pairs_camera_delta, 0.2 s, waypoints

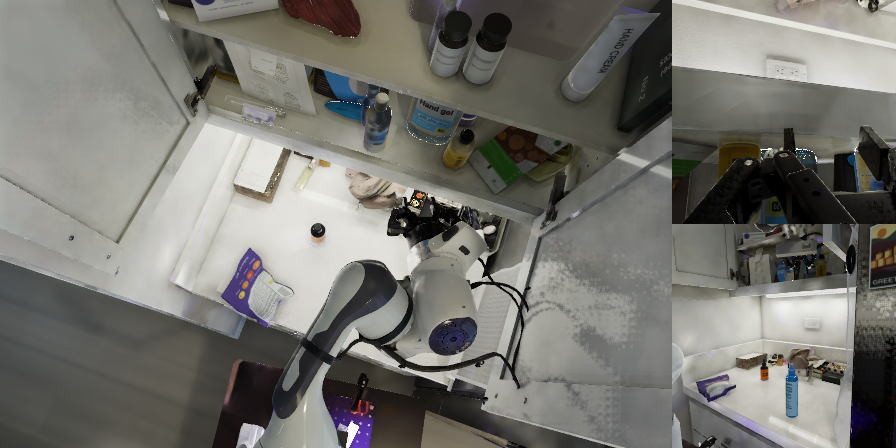R 164 -41 931, 1 -58 81, -100 0 1, 50. Camera 1433, 0 -30 -95

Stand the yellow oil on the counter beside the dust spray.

position x=+66 y=-43 z=-93 rotation rx=-2.3 ry=-0.6 rz=+1.9 grip=-1
